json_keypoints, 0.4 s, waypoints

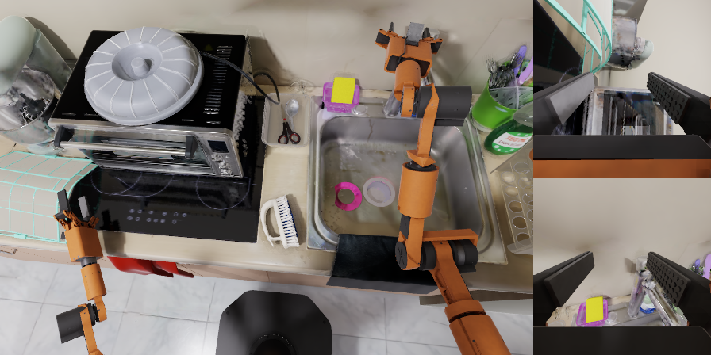R 824 -276 501, 92 -21 -32, -21 -98 3, 70. L 426 581 264, 87 48 10, -15 6 99, 71. Camera 176 -14 1037, 40 7 -91, 9 -100 -4
{"right": {"points": [713.3, -251.1, 539.7, 833.9, -232.5, 500.3, 814.6, -320.2, 502.6]}, "left": {"points": [320.8, 524.2, 251.2, 418.8, 584.0, 308.5, 432.2, 578.8, 218.8]}}

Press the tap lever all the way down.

{"right": {"points": [714.7, -250.1, 538.3, 835.9, -230.6, 499.8, 815.5, -320.9, 501.3]}, "left": {"points": [320.7, 524.3, 251.2, 418.6, 584.1, 309.3, 432.4, 578.7, 217.9]}}
